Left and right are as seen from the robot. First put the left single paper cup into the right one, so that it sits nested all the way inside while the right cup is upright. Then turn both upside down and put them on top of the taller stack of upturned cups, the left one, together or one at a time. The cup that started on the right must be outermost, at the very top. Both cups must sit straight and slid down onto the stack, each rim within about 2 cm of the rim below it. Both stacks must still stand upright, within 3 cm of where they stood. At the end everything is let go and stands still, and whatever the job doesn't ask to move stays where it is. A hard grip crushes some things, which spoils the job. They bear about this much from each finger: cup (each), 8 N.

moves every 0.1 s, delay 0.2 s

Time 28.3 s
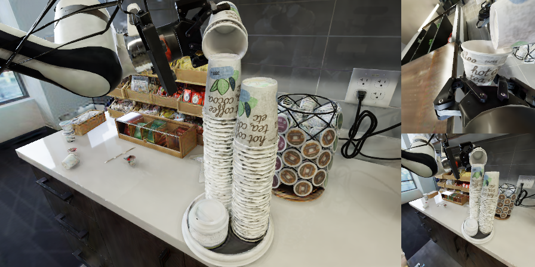C528 R519502384597476510517589543072e375481301

R500492476532502499500
R499495474532502499500
R497498473533502499500
R497500473533502499500
R496504473532502499500
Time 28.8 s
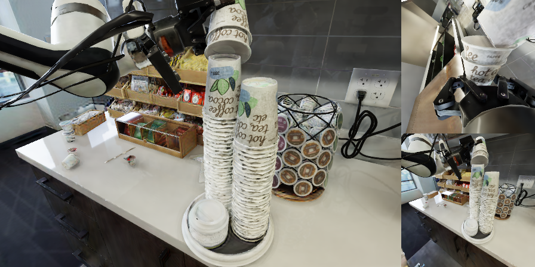C528 R520498377596472500519565573072e374481300

R496508474531503499500
R495512477529503499500
R495515480526503499500
R495518483523502499500
R496519484522502499500
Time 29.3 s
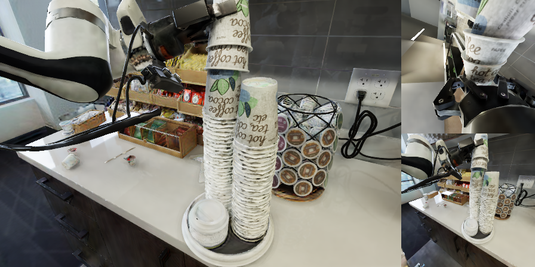C528 R520499368596473489520533592072e373481299

R496522485520502499500
R496524487519503499500
R496528489518503499500
R497530492516503499500
R498532494513502499500
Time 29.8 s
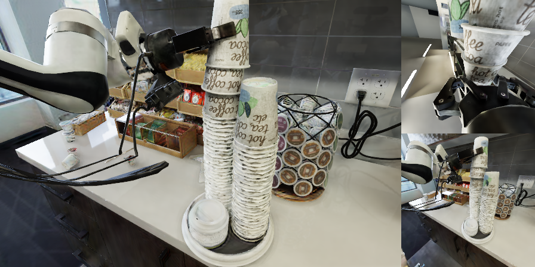C528 R519505363595476482520508598072e373481299

R500533496511502500500
R501530498508503500500
R501526499505503500500
R501518501503503500516
R501512500502503500516
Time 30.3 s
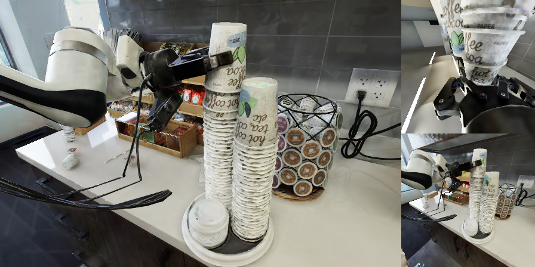C528 R518515361595478480520495598072e374481300

R501508500501503500513
R501506500501503500500
R501506500501503500500
R501506500501503500500
R501505501
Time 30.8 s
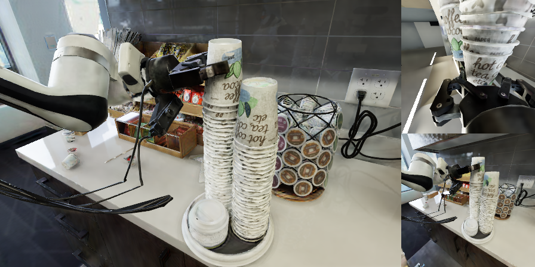C528 R518517361595478479520494598088e375481301

R501504501
R502501501
R502499501
R502497501
R502497501
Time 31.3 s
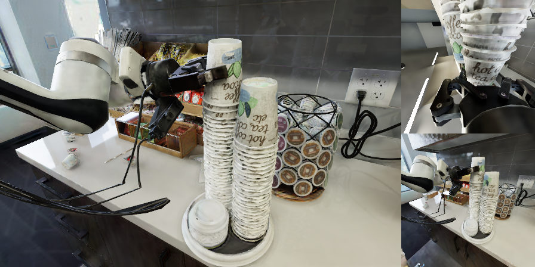C528 R518519361595479477522494597088e376481302

hold
hold
hold
hold
R494500501
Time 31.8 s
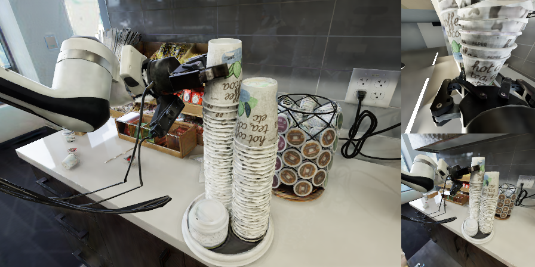C528 R518518361595478476523493597088e376481302

R488498502
R477496505
R466493506
R453491506
R443490505
R443491503
R446492501497500500500
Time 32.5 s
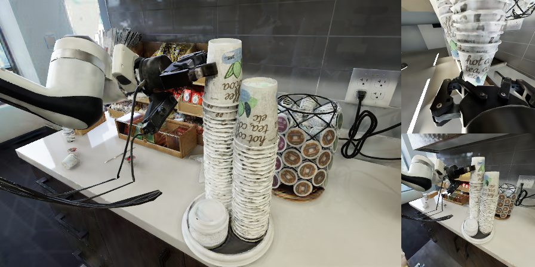C528 R512518365595479476522491597088e374481302

R456494497497500500500
R465495495497500500500
R476496493496501500500
R483496493496501499500
R487496493496501499500
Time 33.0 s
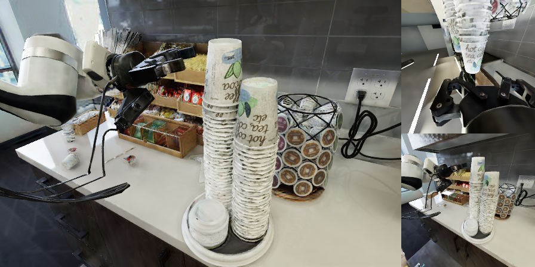C528 R498516368595480477522490597088e367480297

R489497494497501500500
R490497495497500500500
R490496495497500500500
R491496495
R493497496
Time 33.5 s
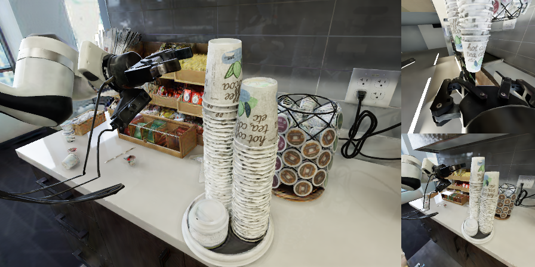C528 R496516367595479476522491597088e366480296

R496498497
R499500498
hold
R502501500
R503501501
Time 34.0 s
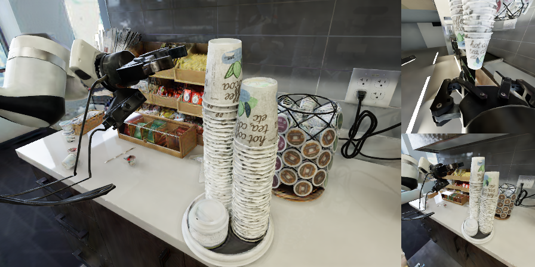C528 R493515366595478477522493597088e364480294

R503501501
R503501501
R503501501
R502501502
R502501502
R502501502
R502501502
R502501502
R502500502
R502499502
R501499501
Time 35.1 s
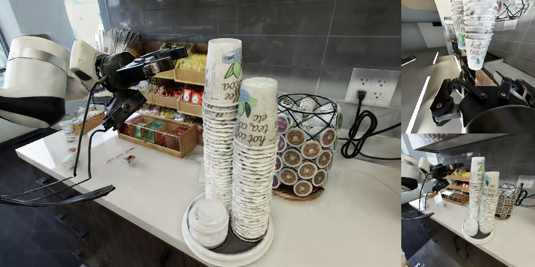C528 R494515366595479477522493597088e364480294

hold
hold
hold
hold
hold
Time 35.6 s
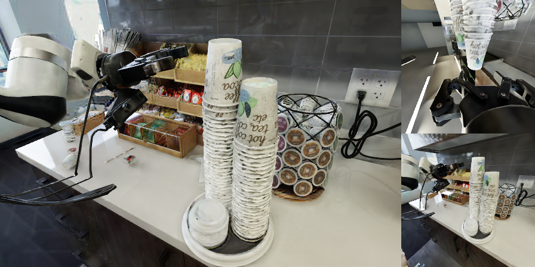C528 R494515366595479477522493597088e364480294

hold
hold
hold
hold
hold
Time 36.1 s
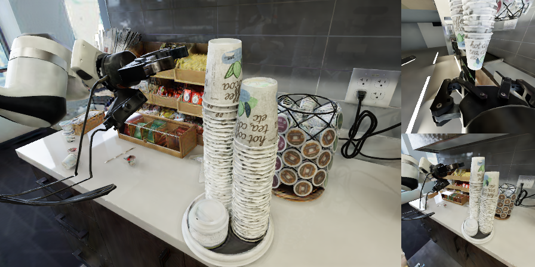C528 R494515366595479477522493597088e364480294

hold
hold
hold
hold
hold
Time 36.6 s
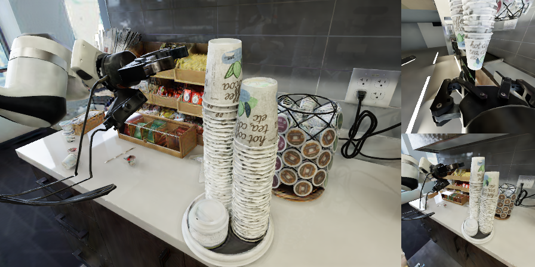C528 R494515366595479477522493597088e364480294

done
